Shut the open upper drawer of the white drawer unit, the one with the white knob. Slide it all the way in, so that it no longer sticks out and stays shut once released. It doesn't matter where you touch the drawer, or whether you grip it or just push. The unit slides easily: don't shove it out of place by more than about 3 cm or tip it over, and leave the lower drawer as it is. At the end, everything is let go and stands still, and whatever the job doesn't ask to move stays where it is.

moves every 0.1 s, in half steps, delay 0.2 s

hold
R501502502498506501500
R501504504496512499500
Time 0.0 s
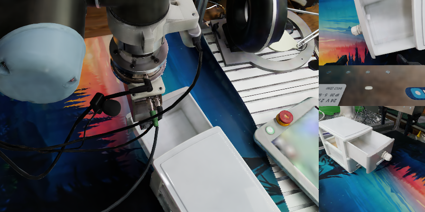C563 R499644326499600502475498597108

R502508508493518498500
R505508509493522498500
R505510511493528496500
R506512513491534497500
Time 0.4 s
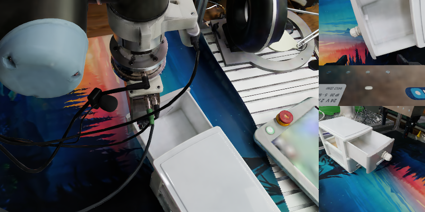C563 R499645327500600499484501599108

R506512515490538495500
R506512515488540493500
R509512516489542491500
R508514519488544489500
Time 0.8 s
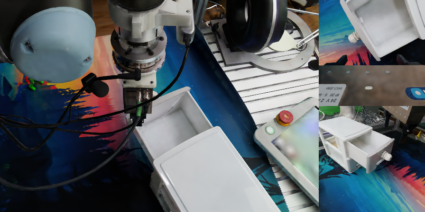C563 R500647329502600492508507599108

R510512520490546486500
R508512521489546484500
R508512521489546484500
R508510521491546484500
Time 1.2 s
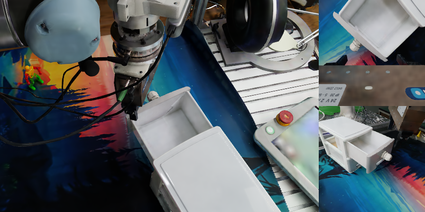C563 R502649333507598484537513592108

R509508522493546483500
R509506522494544481500
R507508523494540481500
R508506521494538481500
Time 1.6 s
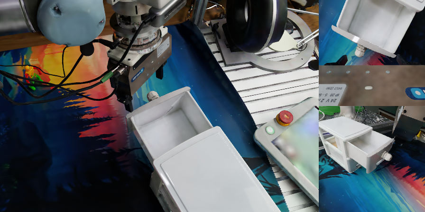C563 R503651337511596476563511577108

R506504519495534483500
R505504517497530484500
R505502515498524486500
R503502512499520488500
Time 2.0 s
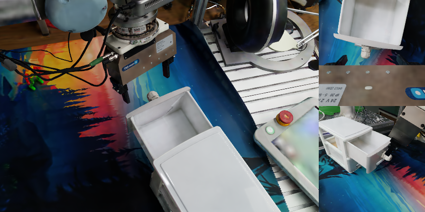C563 R505651340516594470579505561108

R503502510499516490500
R502500506500510494500
hold
hold
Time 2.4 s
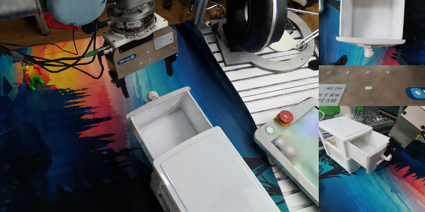C563 R505652342519593468586500552108

hold
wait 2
R502512499
R503524497
R503530495
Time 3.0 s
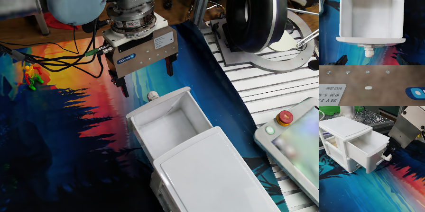C563 R505653342519593468586500551108

R503530491
R503530491
R503528491
R507526488
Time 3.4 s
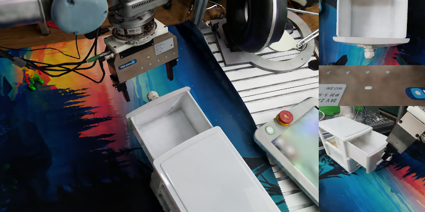C563 R506657341519593468586500551108

R509524483
R509522483
R510512478
R514506475
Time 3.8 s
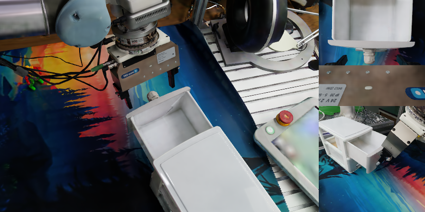C563 R507661339519593468586500551108

R516502470
R515502473
R514502471
R516502470
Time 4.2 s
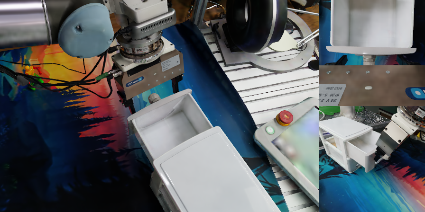C563 R510662333519593468586500551108

R516502470
R514502475
R514502477
R515502475
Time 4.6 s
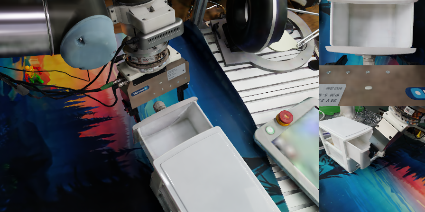C563 R513662328519593468586500551108

R517502472
R517500472
R517500472
R519500472
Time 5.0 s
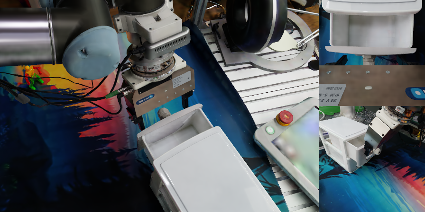C563 R516662324519593468586500551108

R517500472
R515500475
R514500477
R513500480
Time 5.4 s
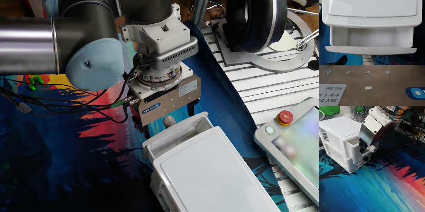C563 R519662319519593468586500551108

R511500482
R511500482
R510500485
R510500485
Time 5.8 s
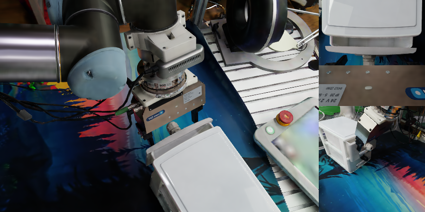C563 R521662315519593468586500551108

R509500487
R509500489
R507500490
R505500490
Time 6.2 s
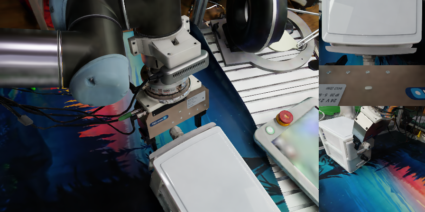C563 R522662313519593468586500551108

R505500490
R504500493
R505500494
R505500494
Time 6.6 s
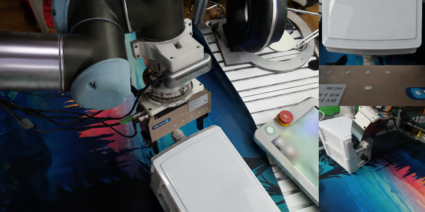C563 R523662312519593468586500551108

R505500494
R504500493
R505500494
R505500494
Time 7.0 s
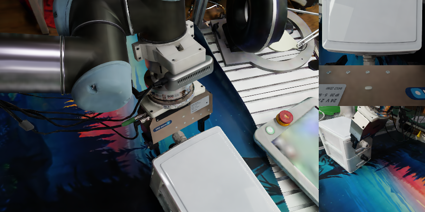C563 R524662311519593468586500551108

R505500494
R503500495
R503500495
R503500495
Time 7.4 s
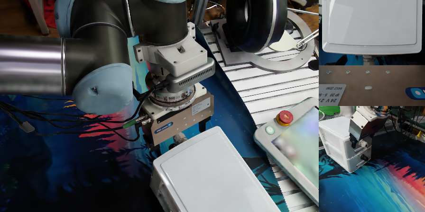C563 R524662310519593468586500551108

R505500494
R505500494
R505500494
R503500495
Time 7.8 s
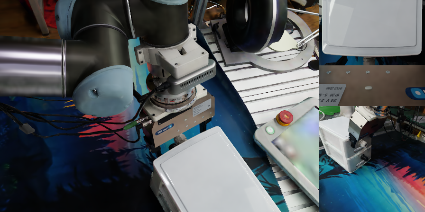C563 R525662309519593468586500551108

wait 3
R493490512
R486480525
R474458545
R468442553
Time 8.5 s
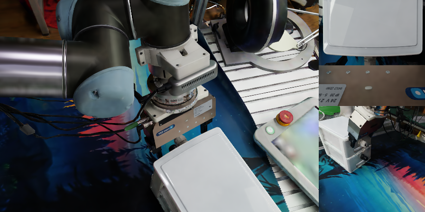C563 R524661311519593468586500551108

R467438551
R474446541
R485468521
R495484510
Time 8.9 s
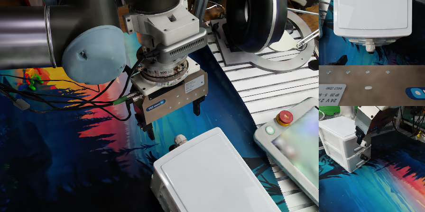C563 R519651319519593468586500551108

hold
hold
hold
hold
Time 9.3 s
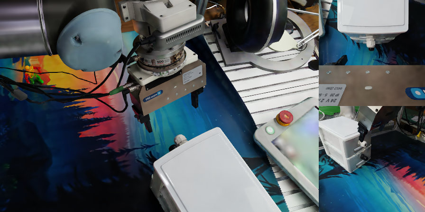C563 R518650320519593468586500551108

hold
hold
hold
hold
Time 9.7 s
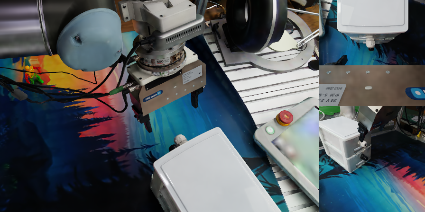C563 R518650320519593468586500551108

hold
hold
hold
hold
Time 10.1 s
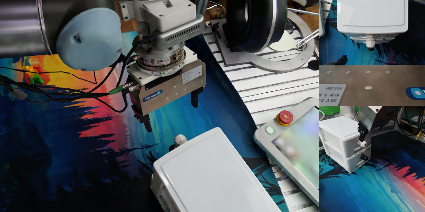C563 R518649320519593468586500551108

hold
hold
hold
hold
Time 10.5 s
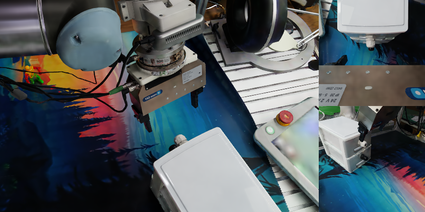C563 R518649320519593468586500551108

done
